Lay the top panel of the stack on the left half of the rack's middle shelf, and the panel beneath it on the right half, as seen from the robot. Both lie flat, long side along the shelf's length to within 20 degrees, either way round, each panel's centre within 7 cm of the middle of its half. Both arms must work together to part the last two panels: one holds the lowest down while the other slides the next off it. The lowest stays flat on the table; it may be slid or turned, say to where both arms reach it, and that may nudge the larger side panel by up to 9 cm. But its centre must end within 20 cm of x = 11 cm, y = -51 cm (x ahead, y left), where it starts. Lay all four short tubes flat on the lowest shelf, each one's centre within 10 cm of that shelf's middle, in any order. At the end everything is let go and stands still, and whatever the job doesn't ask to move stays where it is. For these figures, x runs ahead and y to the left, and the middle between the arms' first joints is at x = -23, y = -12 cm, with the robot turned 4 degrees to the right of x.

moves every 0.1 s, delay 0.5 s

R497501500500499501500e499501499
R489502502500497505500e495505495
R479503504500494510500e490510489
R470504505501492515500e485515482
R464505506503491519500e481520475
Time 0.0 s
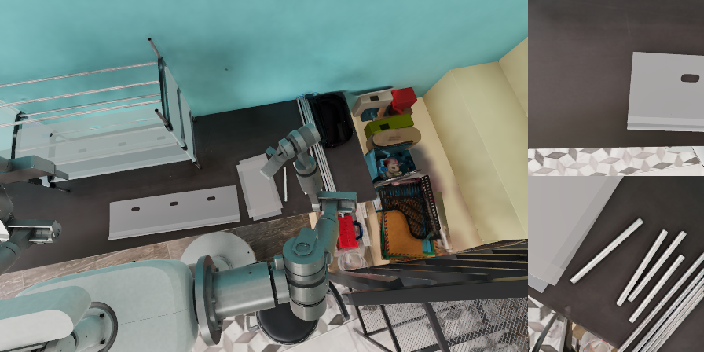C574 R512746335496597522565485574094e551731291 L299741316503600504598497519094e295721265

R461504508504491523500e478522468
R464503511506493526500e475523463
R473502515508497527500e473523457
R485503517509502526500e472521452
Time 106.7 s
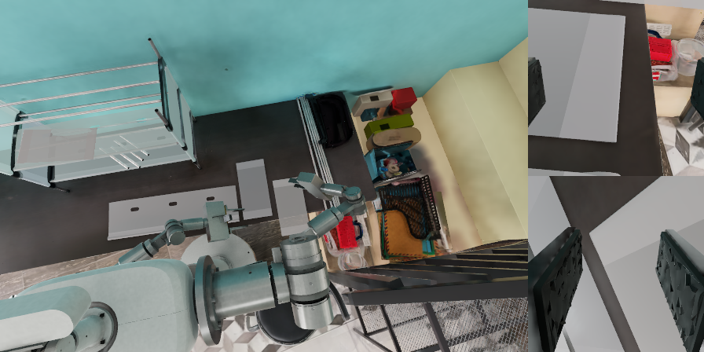C574 R533801328438572532564570468036e526750250 L477803287585549516522495403070e354748217

L435496505496493494500e483508455
L416494504499492494500e480507447
L403493499502491495500e478504442
L400492492505492497500e479500443
L407490488507493500500e482496449
L425489486507495502500e486495459
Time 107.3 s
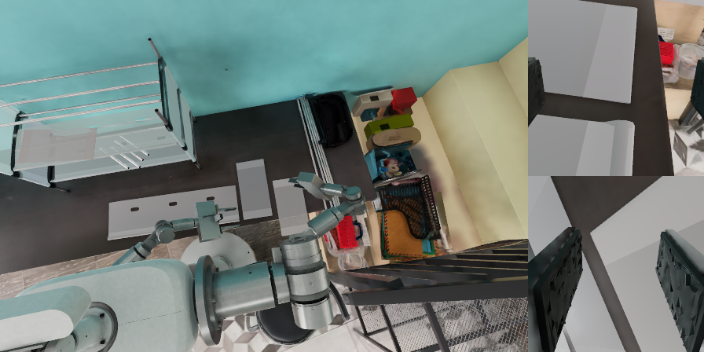C574 R532801328438571532564570468036e526750250 L464801288587546519527491404070e351750208

L454492488505498502500e491496475
L483497494e497498491
L497500499
hold
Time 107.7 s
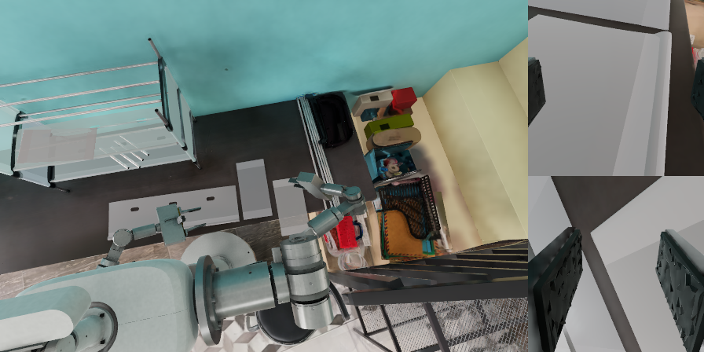C574 R532801328438571532564570468036e526750250 L424798287586540532537494407070e343751187

hold
hold
R500501501e500500499
R500501503501501499500e499500497
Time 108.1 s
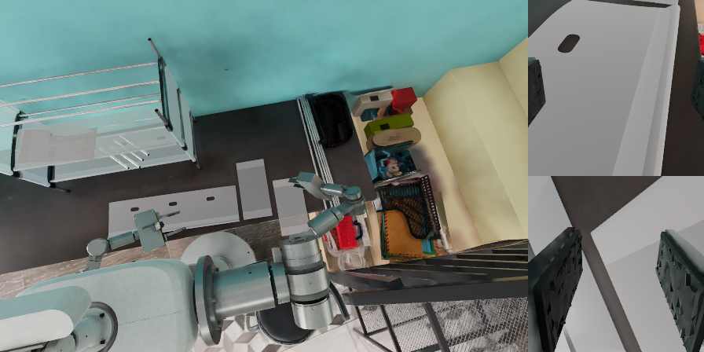C574 R532801328438571532564570468036e526750250 L407796283584540537540500408070e339750177

R499502507502503499500e497501494
R497503511502504498500e496501492
R496503513503505497500e494502489
R494502516504506497500e492502486
R491500519505508498500e491502484
R489497522506509498500e490502481
R487494523507509499500e489501479
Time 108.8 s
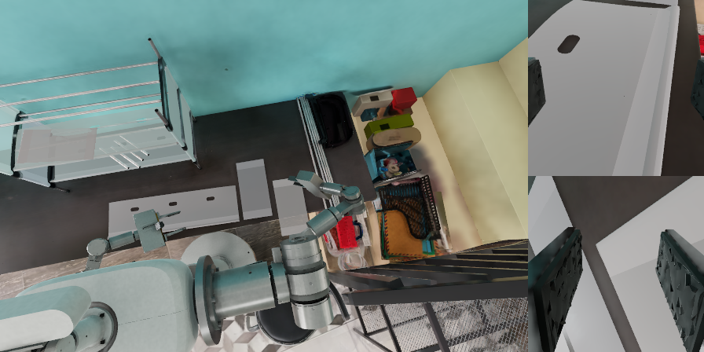C574 R532801331439571535564570468036e525750249 L407796283584540537540501408070e339750177

R483490524508510500500e489501477
R481485524509512502500e487500474
R477480523510513504500e486499473
R475475522510513506500e486498473
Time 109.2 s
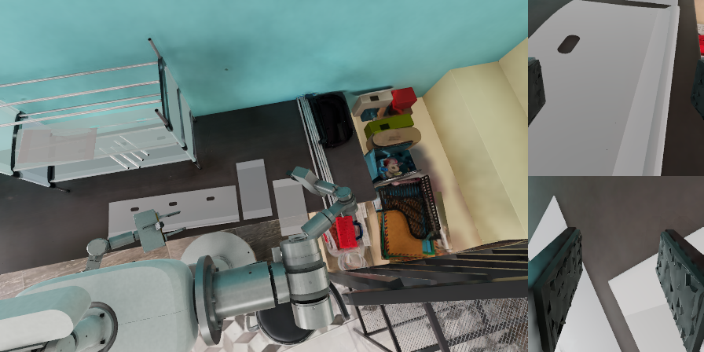C574 R529801339446571546563570465036e522751243 L407796283584540537540501408070e339750177

R473470520510513509500e487497472
R472465517510514512500e487496471
R471460514510515514500e486495469
R473457510510516516500e485493469
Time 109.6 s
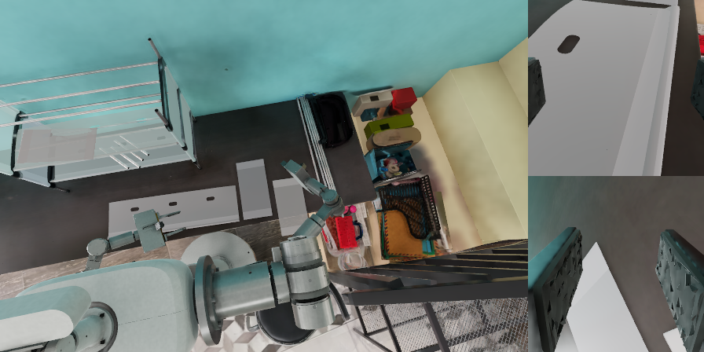C574 R522795349455563563556575465036e517751234 L407796283584540537540501408070e339750177

R475456505510516519500e485492468
R479455500509516521500e486491469
R483456495507516523500e486490470
R487458492506516524500e487489471
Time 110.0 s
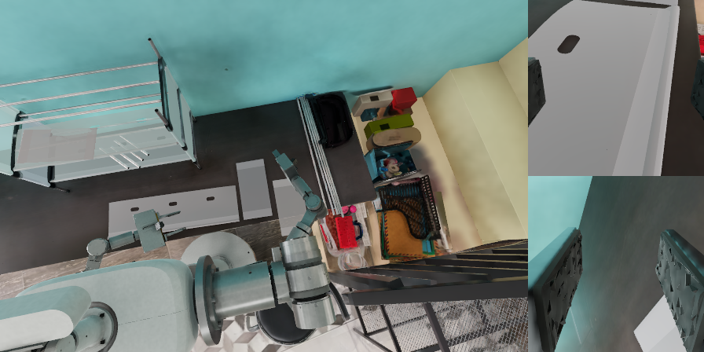C574 R512781358462546580536587467036e512750222 L407796283584540537540501408070e339750177

R491461488506516525500e487488472
R496465485505516526500e487487472
R500472482503515527500e488487474
R503477480502515527500e489487475
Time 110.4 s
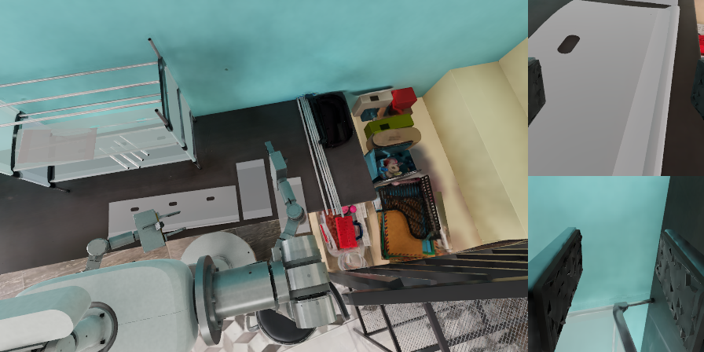C574 R502761360473524593502597475036e506746209 L407796283584540537540501408070e339750177

R505483479500515526500e489486477
R506489478499514525500e490486478
R507493477499513522500e492487480
R507498477499513520500e495488482
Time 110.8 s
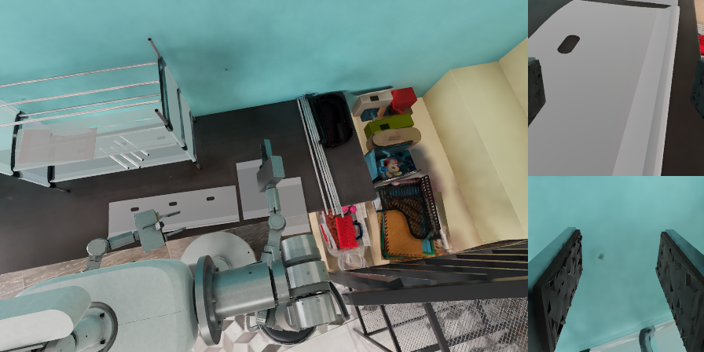C574 R500745355490509599461591487036e500741197 L407796283584540537540501408070e339750177

R506502477498512519500e503493485
R505508477497512523500e508494485
R503511478496510520500e501492487
R502507482497507514500e496491489
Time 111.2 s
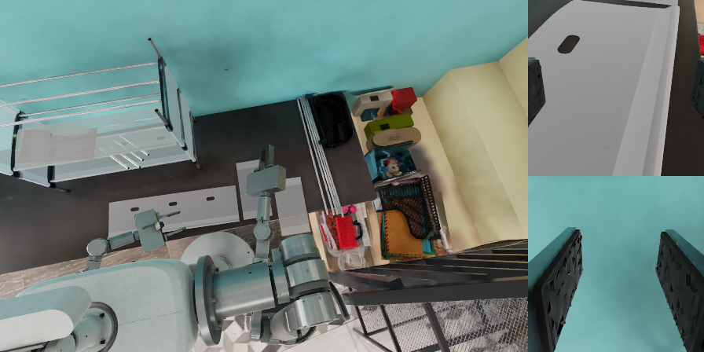C574 R502738346507508599427568500036e495736188 L407796283584540537540501408070e339750177

R501506486498506511500e496493492
R501505490498505508500e497495495
R500503494499502504500e499497497
R500501498e500499498
